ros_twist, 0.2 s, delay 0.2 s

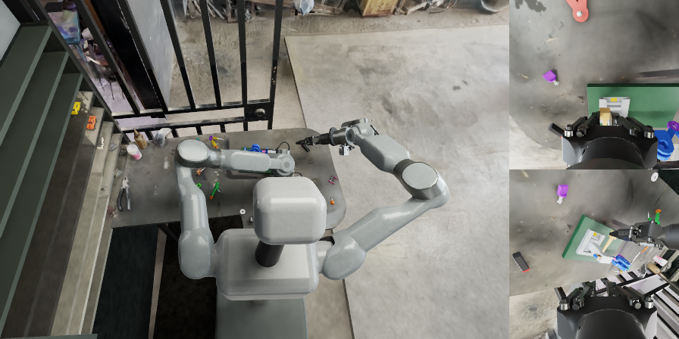R 562 -185 205, 32 69 -64, -45 71 54, 20. L 501 -89 108, 47 -5 -88, 11 99 0, 19. Camera -184 39 1283, 49 -1 -87, -2 -100 0

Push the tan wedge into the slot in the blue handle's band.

right_twist: {linear: {x: 0.000, y: 0.000, z: 0.000}, angular: {x: 0.00, y: 0.00, z: 0.00}}
right_gripper: {position: 0.020}
left_twist: {linear: {x: -0.001, y: -0.005, z: 0.000}, angular: {x: 0.00, y: 0.00, z: 0.00}}
left_gripper: {position: 0.000}
